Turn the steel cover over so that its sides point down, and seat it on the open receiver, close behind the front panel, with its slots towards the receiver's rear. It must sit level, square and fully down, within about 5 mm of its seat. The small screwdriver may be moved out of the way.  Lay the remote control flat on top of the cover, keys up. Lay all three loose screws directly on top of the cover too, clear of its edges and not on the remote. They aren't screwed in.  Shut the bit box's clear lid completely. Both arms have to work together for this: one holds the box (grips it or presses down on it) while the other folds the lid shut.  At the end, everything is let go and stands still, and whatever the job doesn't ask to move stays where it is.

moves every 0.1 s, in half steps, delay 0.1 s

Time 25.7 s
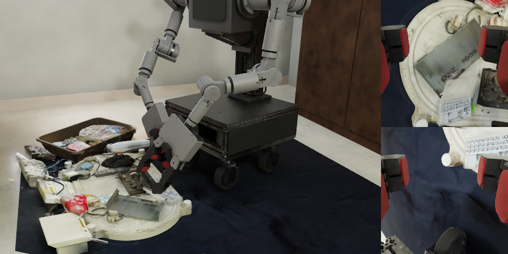C520 R474695658536576445452565559106e455571771 L455686603443582503447461576106e578584630 E500548

R503504492500498500500 L488508519506502499500
R503502490 L488506519504502501500
R501512496 L489512522507502500500
R502512494501498498500e488522499 L489512524508502499500
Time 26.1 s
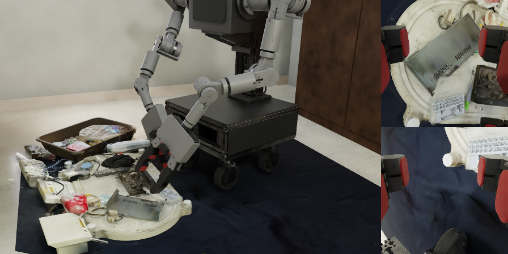C520 R475696657536575445452566558106e457569765 L452688607443582507448458574106e575584629 E500548

R502514494e488524499 L487512523507502500500
R500512497 L491510518506502499500
R501510498500498500500 L490508520506502499500
R501510496 L487510523507502500500
